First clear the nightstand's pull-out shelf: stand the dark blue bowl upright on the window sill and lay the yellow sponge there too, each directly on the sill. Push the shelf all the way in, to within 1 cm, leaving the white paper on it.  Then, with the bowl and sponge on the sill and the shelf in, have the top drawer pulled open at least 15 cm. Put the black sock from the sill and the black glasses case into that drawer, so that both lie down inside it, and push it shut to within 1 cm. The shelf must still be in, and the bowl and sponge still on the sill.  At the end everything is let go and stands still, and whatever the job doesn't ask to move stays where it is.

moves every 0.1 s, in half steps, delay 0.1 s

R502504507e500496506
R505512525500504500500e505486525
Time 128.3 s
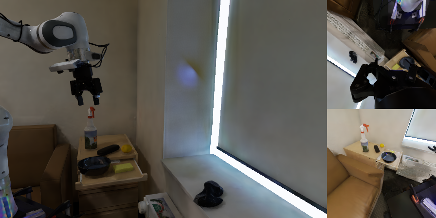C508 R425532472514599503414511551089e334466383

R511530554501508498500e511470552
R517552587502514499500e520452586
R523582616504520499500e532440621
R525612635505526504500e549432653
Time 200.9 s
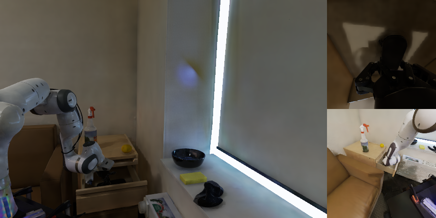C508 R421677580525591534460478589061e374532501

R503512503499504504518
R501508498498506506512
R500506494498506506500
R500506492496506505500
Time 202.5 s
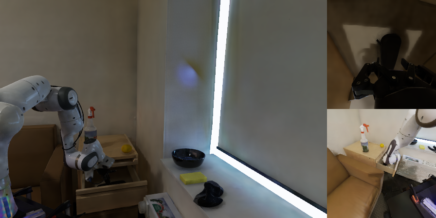C508 R419668579523591534462476590080e375523500

R461354423494500498500
R466360420492502498500
R481366419490502499500
R492370416485504502500
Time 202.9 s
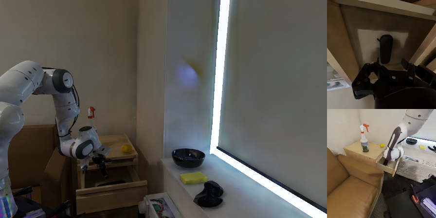C508 R415649573523592533463477590080e371504496

R504368411478504504500
R513364410475506505500
R516356409473506506507
R514352408472506508507
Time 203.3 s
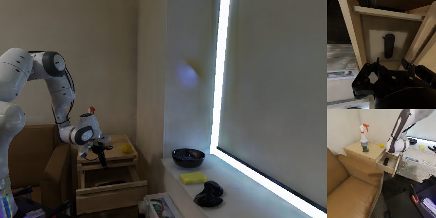C508 R418633565521595522465486593082e366488487

R511356409474506509506
R511362411477506508500
R510388421479504506500
R507410431482506503500
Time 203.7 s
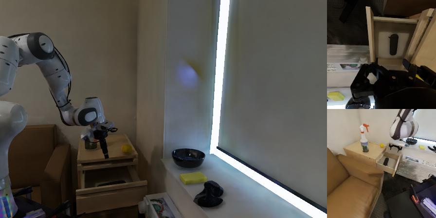C508 R420615557517598512467495594087e363476478

R501444448489506501500
R499470464494506498500
R496488474497504497500
R499496477497504497500
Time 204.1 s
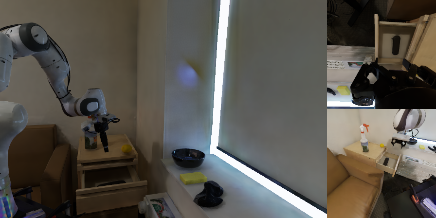C508 R421606552515599507467498594087e362469471

R500496479497504495500
R503494482497504495500
R502492486
R500492492
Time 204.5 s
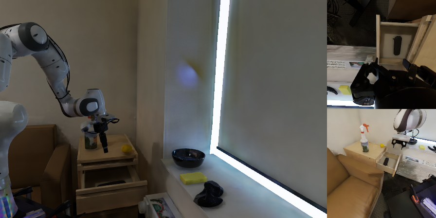C508 R421607550516599505468501595087e362469470

R499494496
R500496500
hold
hold
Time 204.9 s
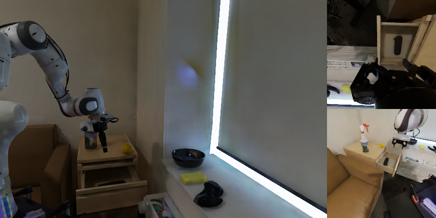C508 R421606549517598505469500595087e362468470

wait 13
R508502502e503504503
R522502505498496499500e510506507
R548500506498492499500e521512513
R581500508496486499500e538518520
R613500507494482500500e555526525
R641502504491478501500e573532527
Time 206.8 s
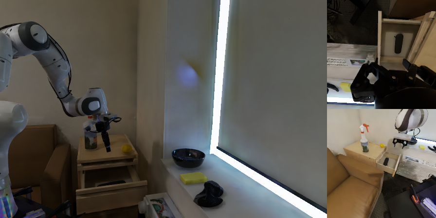C508 R429605550518598506465501594087e366470471

R662502497489474503500e588540527
R681504489488470505500e604546524
R697506477488466505500e616552517
R710508462488464507500e628558506
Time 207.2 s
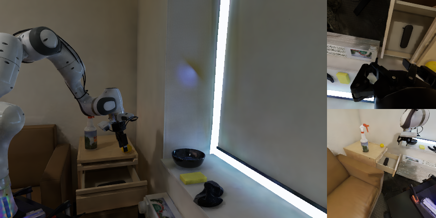C508 R450605548517598504455504589087e376474473

R720510444489464509500e638564494
R726510425493464510500e644568480
R729510407496464511500e648570462
R729506388499464510500e647574445
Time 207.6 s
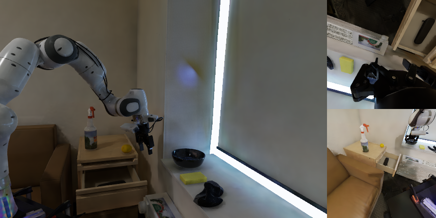C508 R483605536515599502441507581087e394481471

R722504371501464509500e643574429
R712498356506466508500e633574415
R699494344508468509500e621574405
R682490336510472507500e608572399
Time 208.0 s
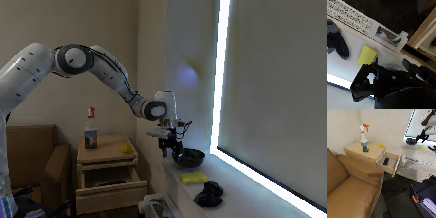C508 R520605510511599504428505570087e415490458

R664488335511474504500e594570397
R643486341512476502500e579566401
R618486354511480499500e564560409
R595486376509482499500e549552423
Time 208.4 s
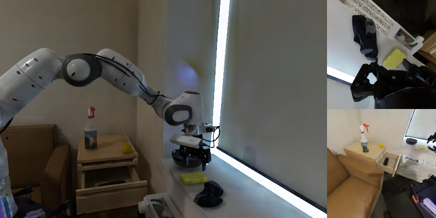C508 R542603482510599510422502562087e427497444

R571488407509486499500e535544440
R546490445506488500500e524534461
R525494480506490502500e517526480
R511496504504492501500
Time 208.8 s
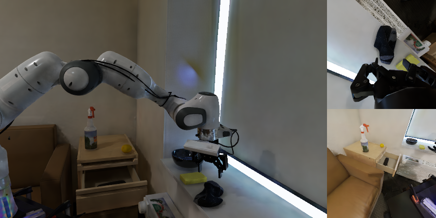C508 R551602468511599513420501560087e432501436

R504498514503494503500
R503498511501494502500
R502496507
R503496505
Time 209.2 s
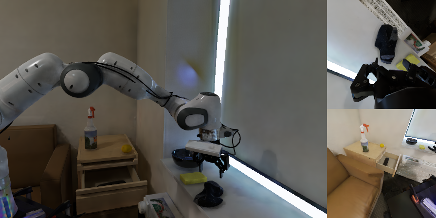C508 R551602469510599513419500559087e432502435

R501498502
hold
hold
hold
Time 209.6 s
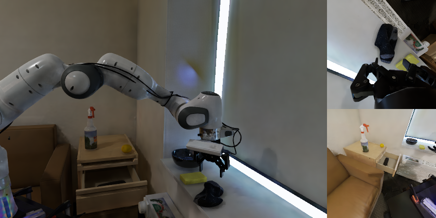C508 R552601469510599514418500557087e433503435

hold
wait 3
R502522501502498501500
R504546501500496500500
R507566504
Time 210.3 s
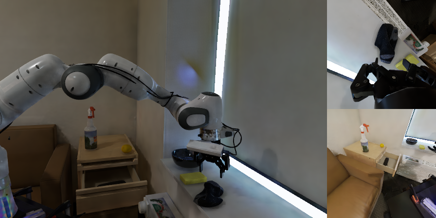C508 R551603469509599514417499556087e433505435

R512576508501496498500
R517578512
R523576515502498494500
R525566514502500494500
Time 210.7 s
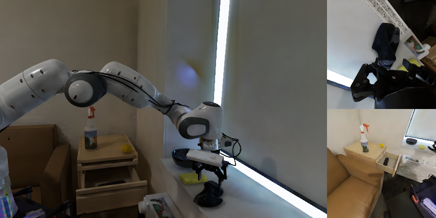C508 R551614470506599514416497555087e435511436

R525556514500500492500
R526544512500500492500
R524536511500500492500
R519522512500500494460
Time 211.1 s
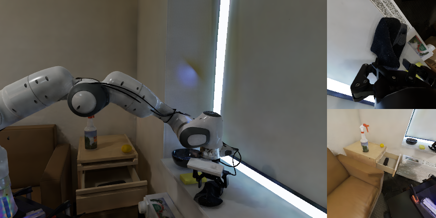C508 R552622471506599515416497555087e437517436

R515514511500500494460
R514506509500500494460
R512502508500500494460
R510502507500500494460
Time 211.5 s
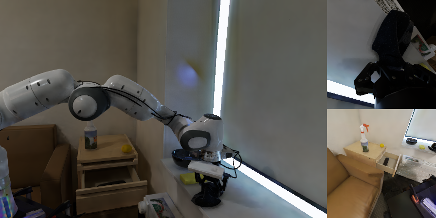C508 R553623471507599515416497555062e437519436

R510504507500500494460
R508504507499500496460
R505504506499500496460
R503504503
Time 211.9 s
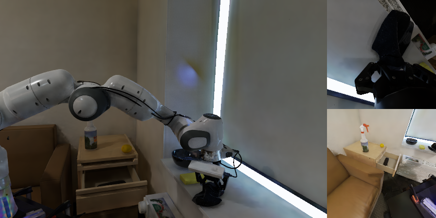C508 R554623472508598515416499555062e437520436

R502504501
R499504498
R497504495
R497484495
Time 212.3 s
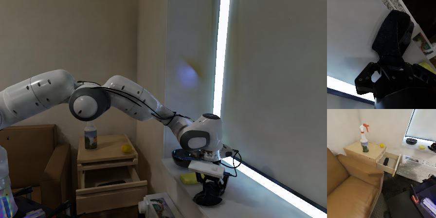C508 R554623472510598515416500554062e437519437

R495462496
R490436499
R484412504
R475396507
R464390510
R454402507498502508490
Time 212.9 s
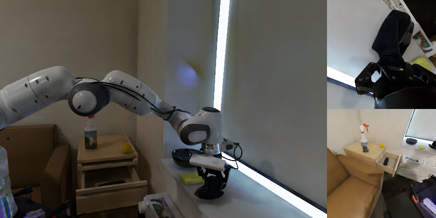C508 R556613474513598516416503554062e436514437

R450416506497504510490
R452440500497504510490
R458460495497504510490
R463476491497504510490
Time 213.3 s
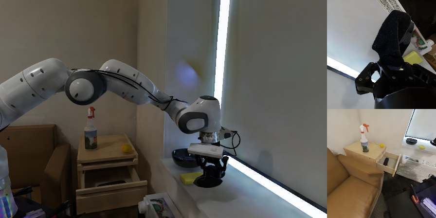C508 R554604476513598515415503553061e434507437

R468482490499504510490
R471482491500504508490
R473480494500504508490
R476478495500502508490
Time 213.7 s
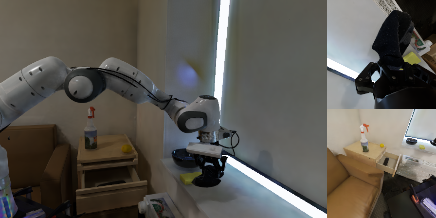C508 R552605475511598515416502554061e433505437

R482482497
R490488497
R496498499
R500506500
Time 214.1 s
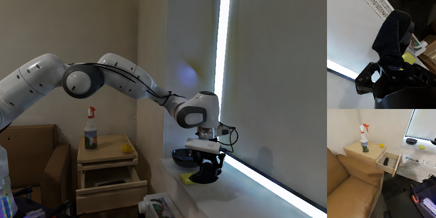C508 R549601475509599514416500554061e432503437

R502508501
R504506501
R508502502
R507502504
